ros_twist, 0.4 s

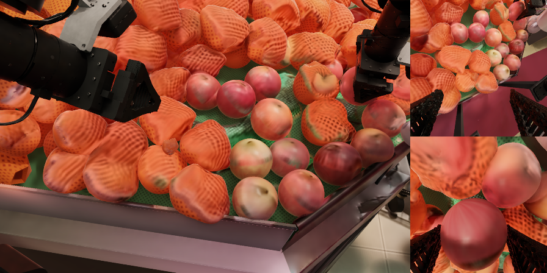R 446 -265 94, 16 0 -99, -97 21 -16, 84. L 224 136 254, 44 -44 -78, -47 -86 21, 94. Camera -77 -1 548, 63 7 -78, 8 -100 -3

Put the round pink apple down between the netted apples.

right_twist: {linear: {x: 0.003, y: 0.001, z: -0.017}, angular: {x: -0.10, y: 0.00, z: 0.68}}
right_gripper: {position: 0.073}
left_twist: {linear: {x: 0.002, y: -0.001, z: 0.001}, angular: {x: -0.01, y: -0.01, z: 0.00}}
left_gripper: {position: 0.094}
